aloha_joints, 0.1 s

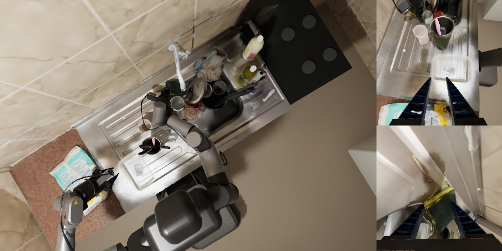R joints -78 -27 78 -39 136 -63 89, 613 -254 15, 48 -40 -78, 59 -51 62, 62. L joints -72 101 -63 -110 -46 -62 -29, 340 221 222, 10 -57 -82, -98 -17 0, 35. Camera 312 -216 1423, 3 -2 -100, -51 -86 0
[-1.262, 1.763, -1.106, -1.922, -0.798, -1.087, -0.512, 0.35, -1.364, -0.477, 1.368, -0.688, 2.366, -1.092, 1.559, 0.61]

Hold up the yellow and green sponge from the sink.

[-1.262, 1.763, -1.106, -1.922, -0.798, -1.087, -0.512, 0.35, -1.366, -0.531, 1.389, -0.835, 2.414, -1.161, 1.651, 0.41]
